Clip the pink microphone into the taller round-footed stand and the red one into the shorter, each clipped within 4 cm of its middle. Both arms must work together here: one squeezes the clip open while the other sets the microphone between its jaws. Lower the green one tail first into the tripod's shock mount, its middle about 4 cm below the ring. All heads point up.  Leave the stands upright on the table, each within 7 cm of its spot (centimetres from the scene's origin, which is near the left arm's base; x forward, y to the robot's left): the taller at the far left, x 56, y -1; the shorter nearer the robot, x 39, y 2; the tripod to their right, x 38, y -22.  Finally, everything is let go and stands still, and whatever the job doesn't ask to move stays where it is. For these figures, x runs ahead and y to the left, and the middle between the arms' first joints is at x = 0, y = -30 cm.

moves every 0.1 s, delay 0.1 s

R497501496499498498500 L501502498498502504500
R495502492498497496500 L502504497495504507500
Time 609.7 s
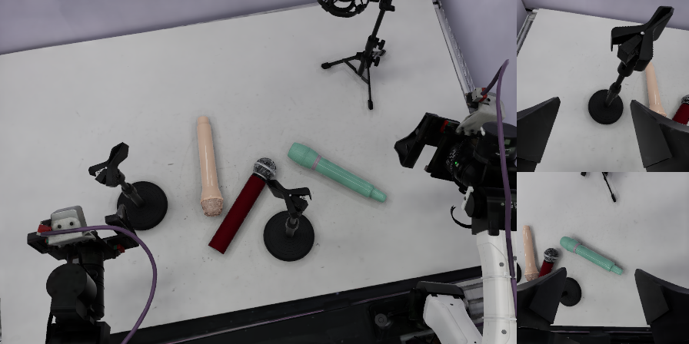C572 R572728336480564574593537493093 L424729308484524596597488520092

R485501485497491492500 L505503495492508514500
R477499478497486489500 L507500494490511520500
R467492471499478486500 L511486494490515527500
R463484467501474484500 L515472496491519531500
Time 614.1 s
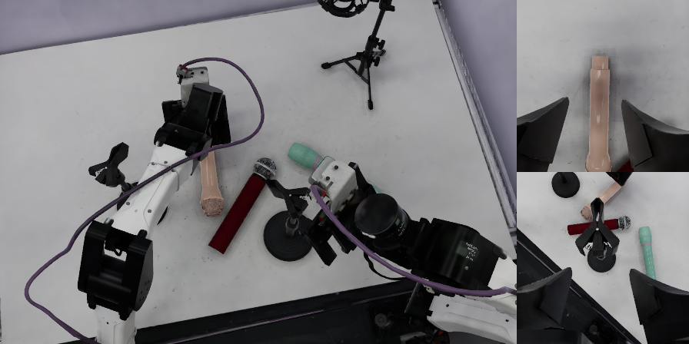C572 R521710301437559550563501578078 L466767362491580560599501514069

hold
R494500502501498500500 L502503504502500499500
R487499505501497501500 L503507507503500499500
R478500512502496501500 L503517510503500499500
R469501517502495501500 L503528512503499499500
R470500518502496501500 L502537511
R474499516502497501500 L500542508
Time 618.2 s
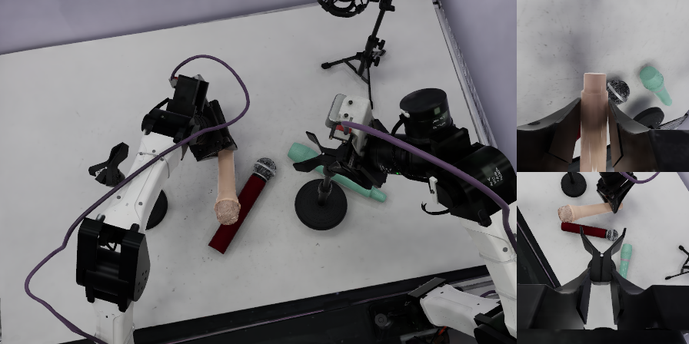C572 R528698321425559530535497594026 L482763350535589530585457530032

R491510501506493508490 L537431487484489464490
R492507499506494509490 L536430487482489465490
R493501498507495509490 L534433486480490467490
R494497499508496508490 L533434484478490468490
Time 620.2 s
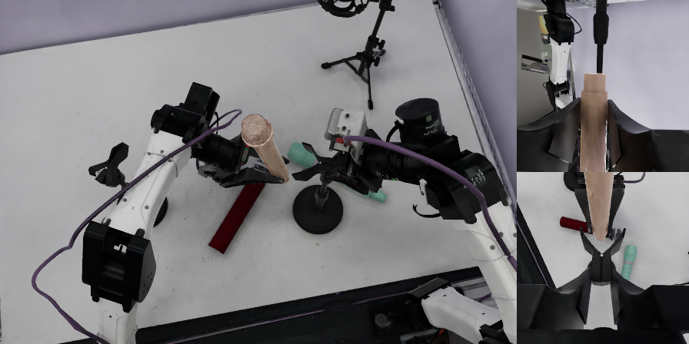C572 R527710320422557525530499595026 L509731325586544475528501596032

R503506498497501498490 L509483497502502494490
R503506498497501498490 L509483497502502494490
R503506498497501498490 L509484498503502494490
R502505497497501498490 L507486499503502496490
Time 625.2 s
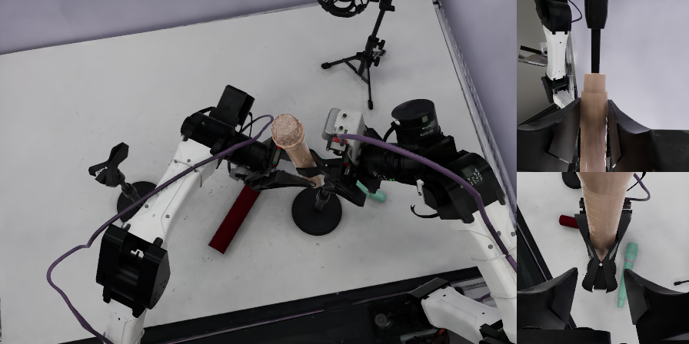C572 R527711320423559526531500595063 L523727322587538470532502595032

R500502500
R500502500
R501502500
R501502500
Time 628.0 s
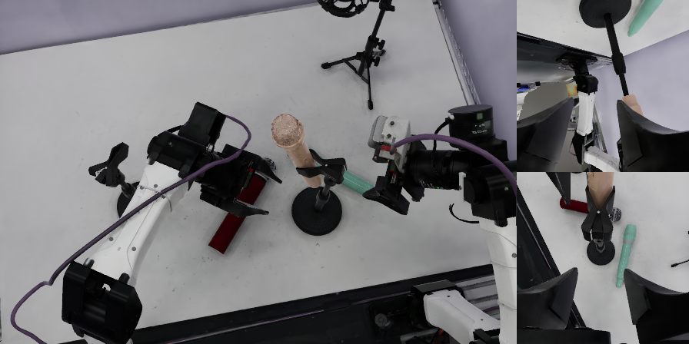C572 R543709316424560525531500595063 L503739315560580496542473587056

R500498494 L495538503538504528500
R500499495 L498533507540505526500
R500499496 L500529509541506525500
R500500497 L502527512541507524500
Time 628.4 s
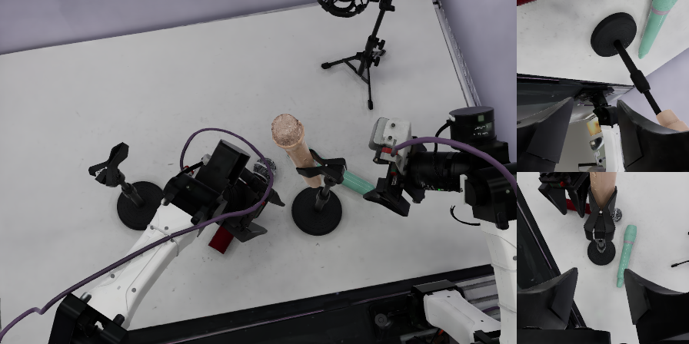C572 R543708316424559525531499595063 L504748308542589518556459572056

L504525515542508523500
L507523517542509523500
L509520518543510522500
L511515519543510522500
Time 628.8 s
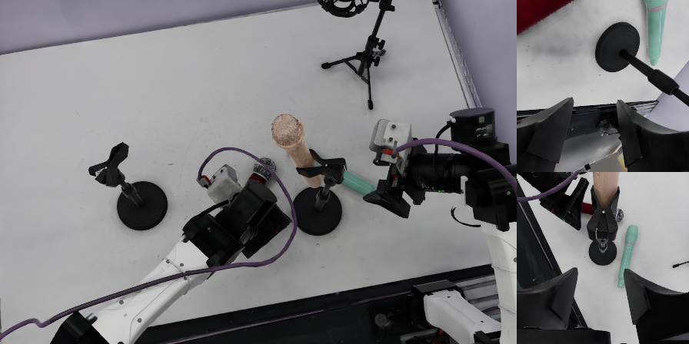C572 R543708315423559524530500595063 L507756305531586541572451548056

L513511520543511521500
L514505521543510521500
L516502523544509521500
L516501523543507521500
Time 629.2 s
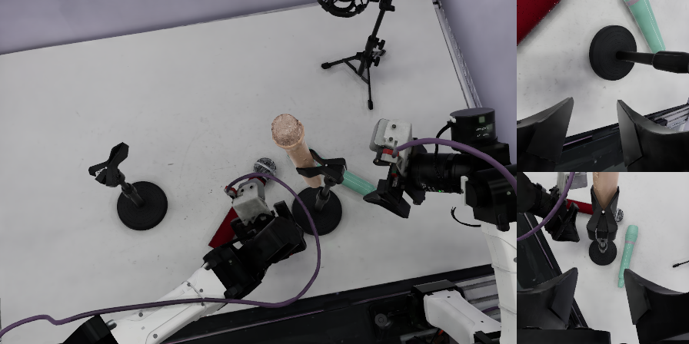C572 R543708315423559525531500595063 L512761304528572563586452517056

L516503523542505522500
L514503522541502522500
L513500521541500522500
L512496520540497520500
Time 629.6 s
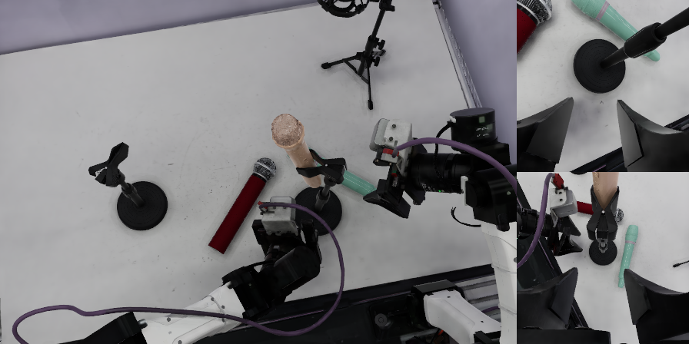C572 R543708315423559525531500595063 L520762306528552581593465491056

L510493519538495519500
L507492517536491516500
L503491515534488513500
L500494512530486510500
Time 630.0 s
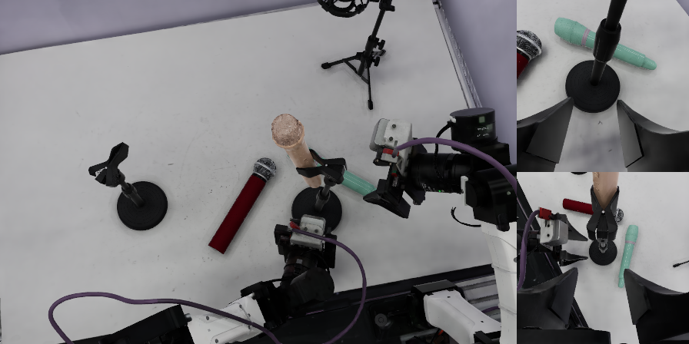C572 R543708315423559525531500595063 L527762309526528593596485478056

L497497509526484507500
L495499507521484504500
L495500506517485501500
L497499505511488499500
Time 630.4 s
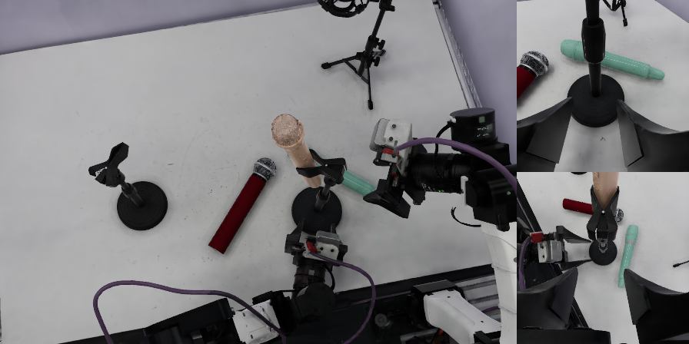C572 R543708315423559525531500595063 L528765311519509598598499481056

L498501504507490498500
L497502502504492499500
L497504501503493499500
L496507500502493501500
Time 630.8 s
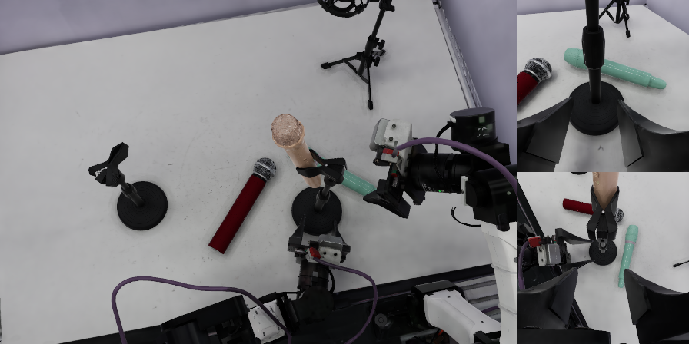C572 R543708315423559525531500595063 L529763312515501599599499485056

L496508499501494501500
L496508499501494501500
L497508499500494501500
L497508499500495501500
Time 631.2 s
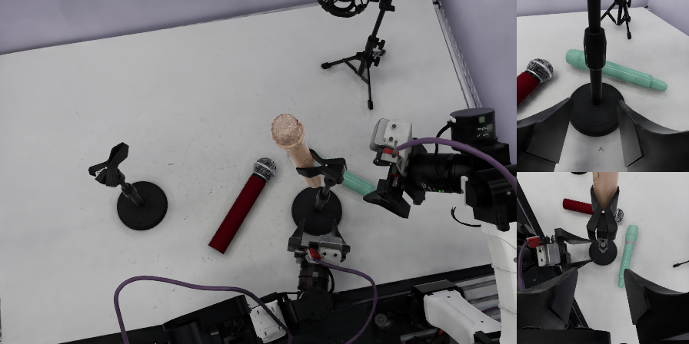C572 R543708315423559525531500595063 L529764312513500599599499487056

L497505500500496501500
L496502500
L498500501
hold
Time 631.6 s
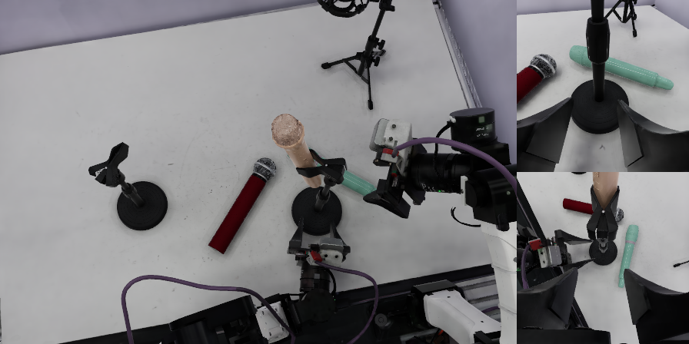C572 R543708315423559524531501595063 L528765312509500600600500491056

hold
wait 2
L504501506500503501500
L507501512500505501500
L509501524500505501500
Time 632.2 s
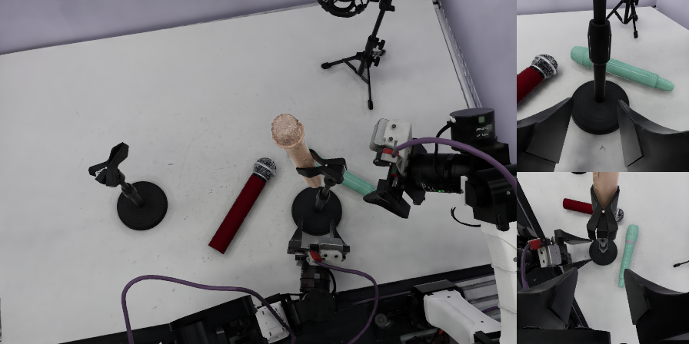C572 R543708315423559524531501595063 L528765312509500600600500491056

L509500534500505501500
L504500538500503501500
L500502534
L500503520499502502495
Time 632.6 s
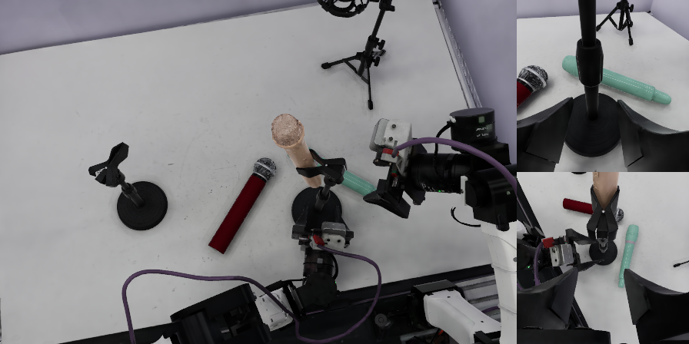C572 R543708315423559524531501595063 L530764320511499599599497489056

L501504509499502503495
L501504504499501502488
L500504504499501502491
L500504504499501502484
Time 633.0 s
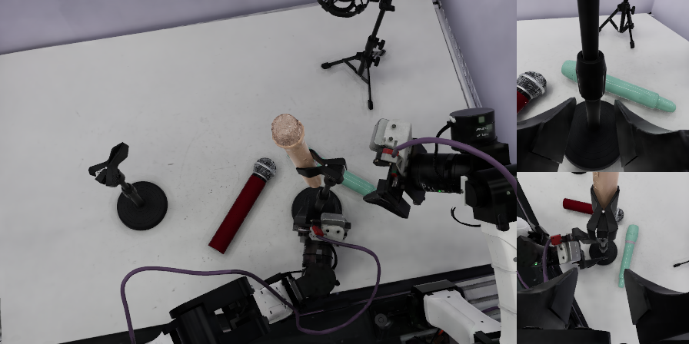C572 R543708315423559524531501595063 L530764323511499599599497489047

L499504504499501502490
L499503504499501502485
L499502503499500501492
L499501503499500501468
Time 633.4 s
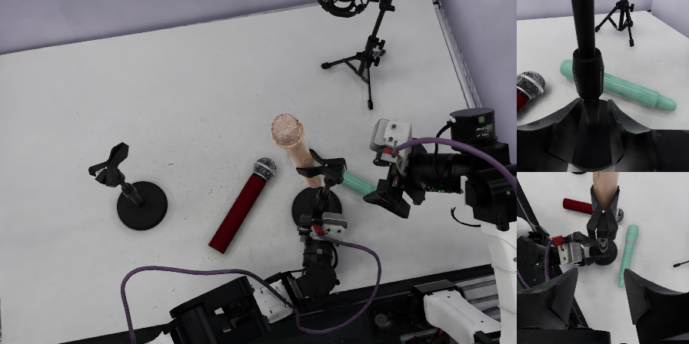C572 R543708315423559524531501595063 L531765324513500599599499487027

L499500501500500500473
L500499501500500499484
L500499500500500499485
L500499501500500499485
L500498501500500499485
L501483501502500496490
L502469501504500493490
L501452500505500491490
L501435498505500490490
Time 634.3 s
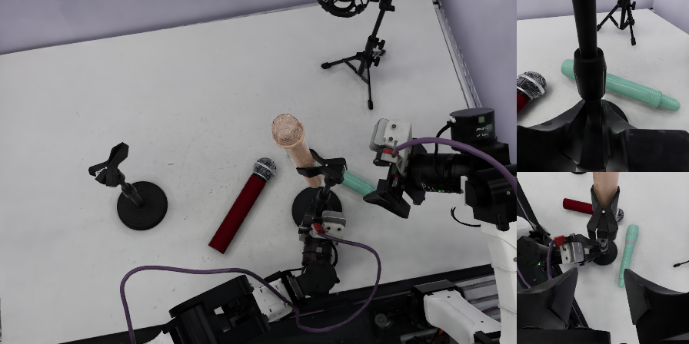C572 R543708315423559524531501595063 L530765324512500599599500488016

L497425499505500490490
L494417501506499489490
L483409514508498487490
L472409527508496486490
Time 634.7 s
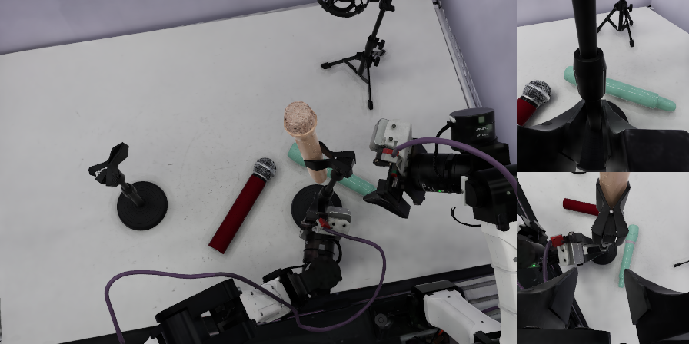C572 R543708315423559524531501595063 L530758324514503599599504486016

L461410539508496487490
L454409545509497488490
L453406544510500488490
L456402540512503487490
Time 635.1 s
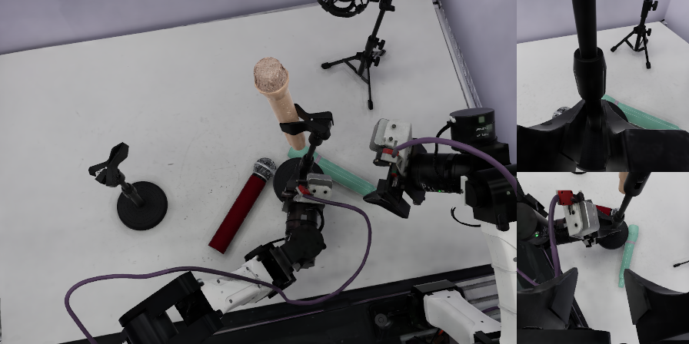C572 R543708315423559524531501595063 L516744339508504600600504492016

L459398535514506487490
L460393532516507487490
L459389529517509487490
L457383528519510488490
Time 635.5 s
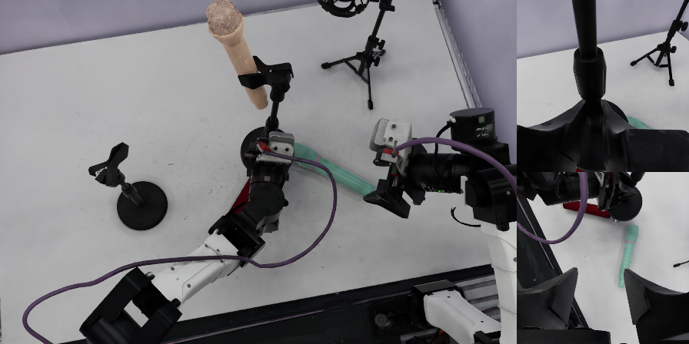C572 R543708315423559524531501595063 L502735350510507599599505490016

L455378523521511488490
L453375519523511489490
L452374513524512490490
L452374508525513492490
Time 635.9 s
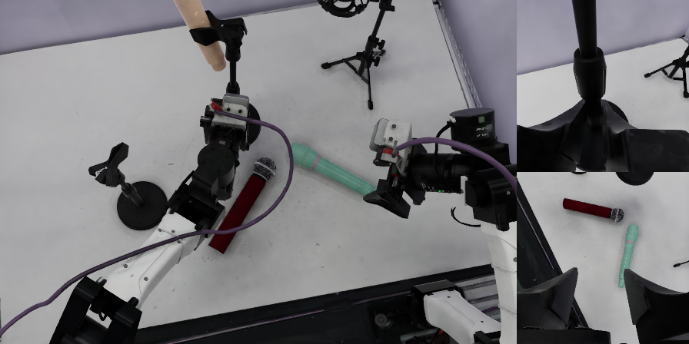C572 R543708315423559524531501595063 L484724361515509598599503485016

L451376502526514493490
L450377498527514495490
L449381493529514497490
L448383490530515499490
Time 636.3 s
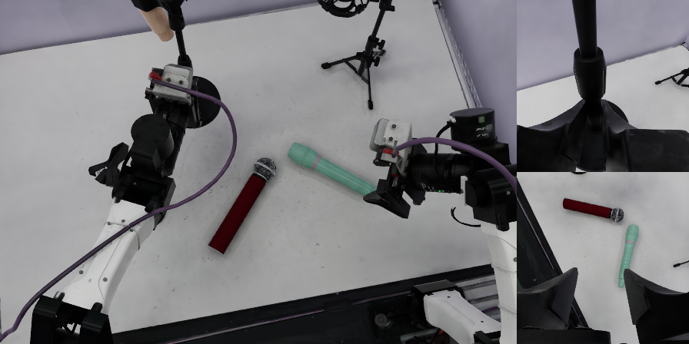C572 R543708315423559524531501595063 L464713367522509597598500478016

L448392488531515501490
L447399487531515503490
L448412487532514506490
L450424488531513508490
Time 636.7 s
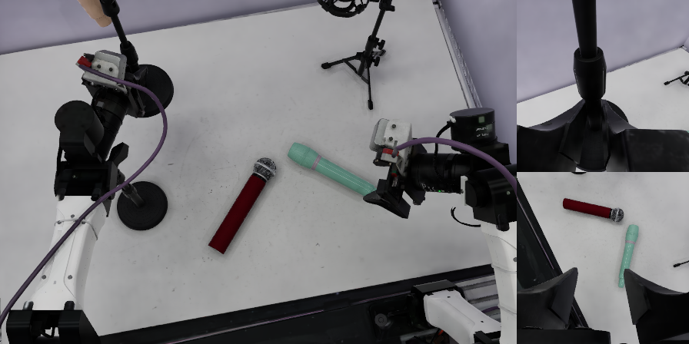C572 R543708315423559524531501595063 L442708369529507595596498471016

L452441492531512510490
L453456498530511511490
L457476504529508512490
L460490507527505512490
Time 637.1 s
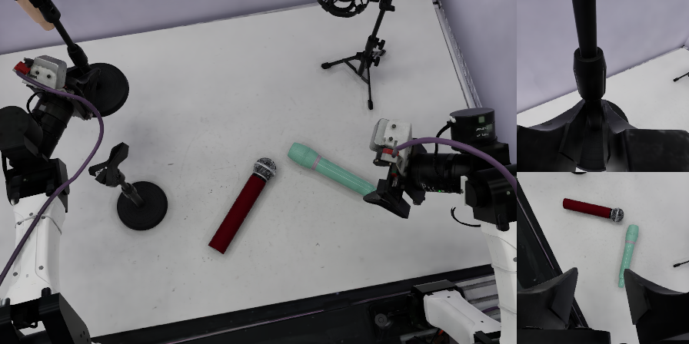C572 R543708315423559524531501595063 L421709369535501594594499465016

L470500509526502512490
L478507510526500511490
L484510510525498511490
L487511510526496511490
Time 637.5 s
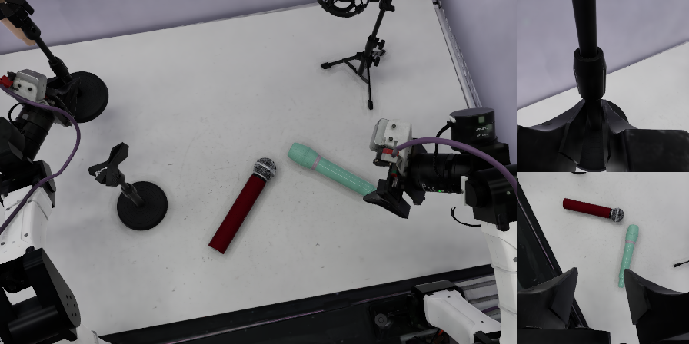C572 R543708315423559524531501595063 L408727374535500594594500465016

L489509508525495510490
L489506507524494510490
L491495505524494510490
L493485503523495510490
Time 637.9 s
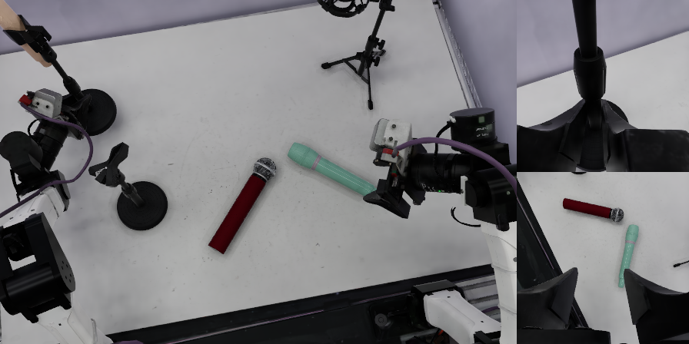C572 R543708315423559524531501595063 L406751376534502594594498466016

L494473503523496510490
L495467503524496510490
L495464503523497510490
L495466503521497509490
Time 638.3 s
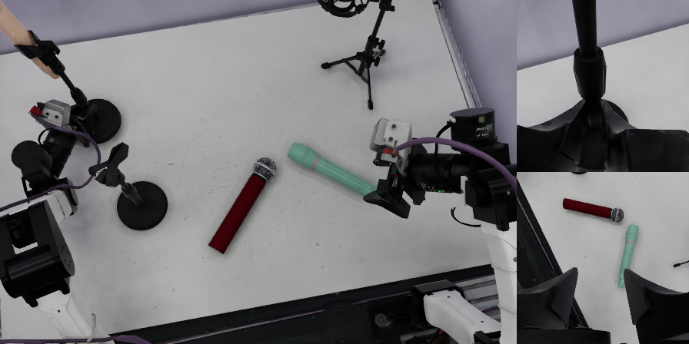C572 R543708315423559524531501595063 L406762376532502595595498468016

L496471502516497507490
L497476501512497506490
L498480500510497504490
L498489499506497503490
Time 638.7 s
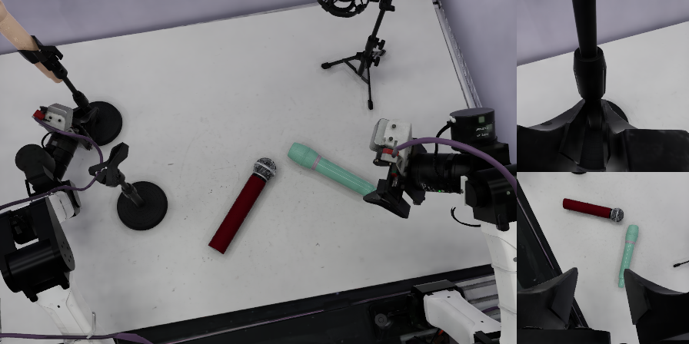C572 R543708315423559524531501595063 L406765376532502595595498468016

L499495498504497502490
L499502497502497501490
L499501497502497501490
L499501497502497501490
L499501497502497501490
L499501497502497501490
L499501497502497501490
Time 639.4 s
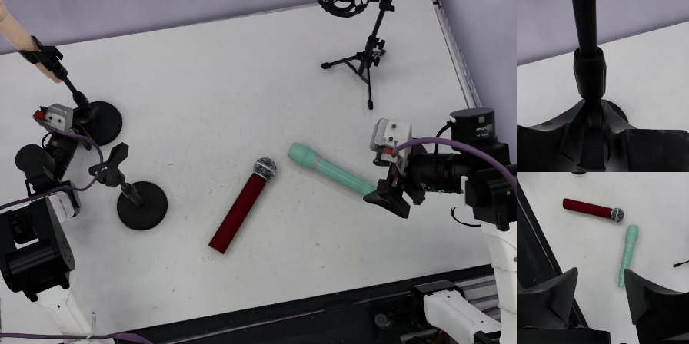C572 R543708315423559524531501595063 L406765376532501595595499468016

L499500498502498501490
hold
hold
hold
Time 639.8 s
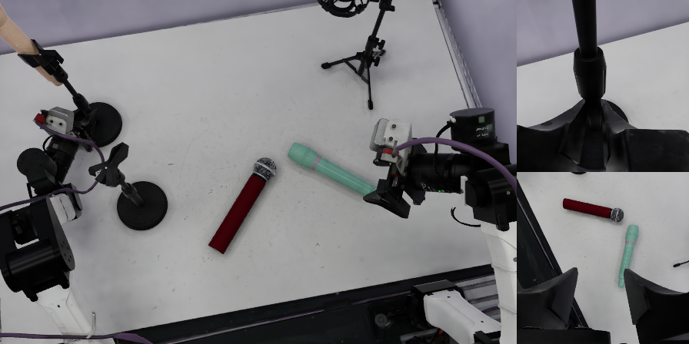C572 R543708315423559524531501595063 L405765375531500595595500469016

L499500500500499500540
L500500500500499500540
L500500500500499500540
L502501499500501500524
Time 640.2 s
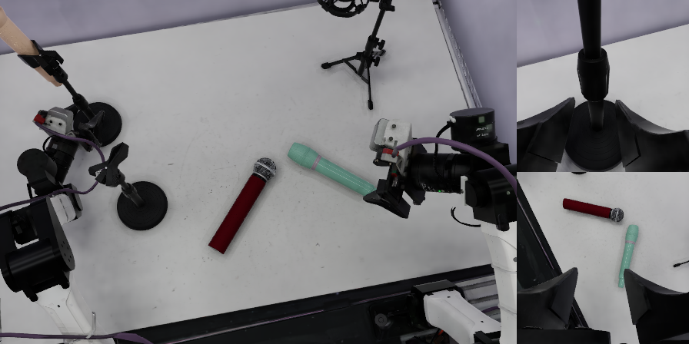C572 R543708315423559524531501595063 L404765376529500596596500471054

L502501499500501500520
L503500499500502500512
L503501499
L502501499
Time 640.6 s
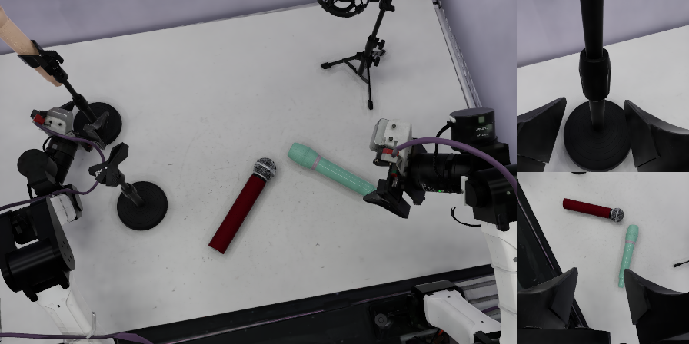C572 R543708315423559524531501595063 L404765376528499596596500472076

L502501499
L502501500
L502501500
hold
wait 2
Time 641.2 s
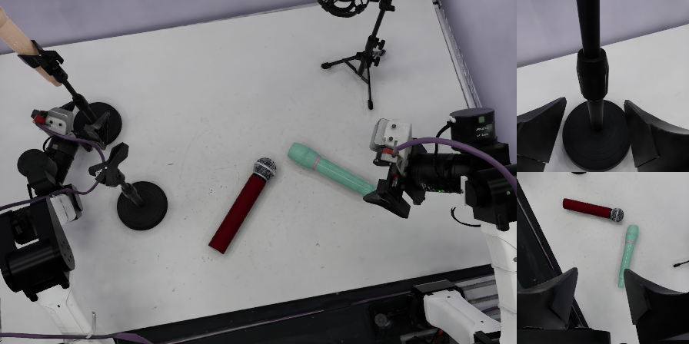C572 R543708315423559524531501595063 L405765376529499596596500471076

hold
R499502501496502500500 L499499494
R499504502493504499500 L499497489501501501500
R495510503485509498500 L496500476500502501500
R493514506478512497500 L492498467500502501500
R487519508471516495500 L489494458497503501500
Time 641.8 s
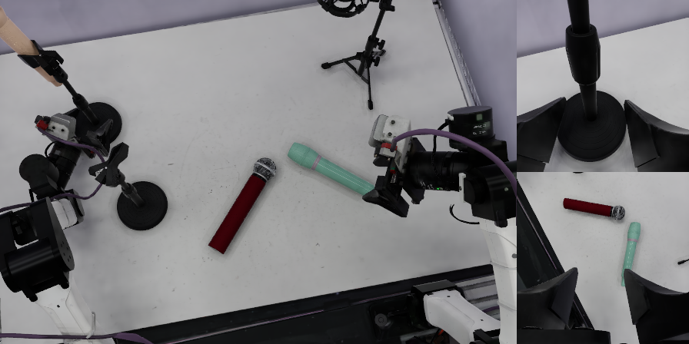C572 R543710315425561523534507594063 L406770371531503595595498469076

R484521510468519493500 L490486455494505501500
R481521510468522491500 L496472456491508502500
R480520510469524489500 L501469455487509501500
R479521510471526487500 L506470455485509501500
